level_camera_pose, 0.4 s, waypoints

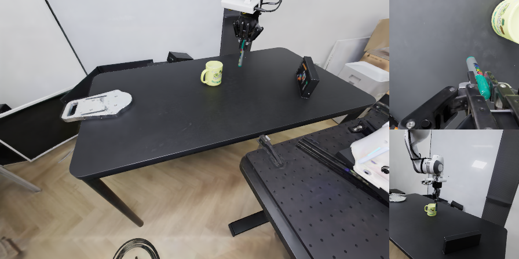R 207 266 735, 1 100 3, -64 -1 77, 17. Camera 457, -1 73 68, 100 2 0
R552566434501600503436499577017

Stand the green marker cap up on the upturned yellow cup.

R535556439499600500435500576000
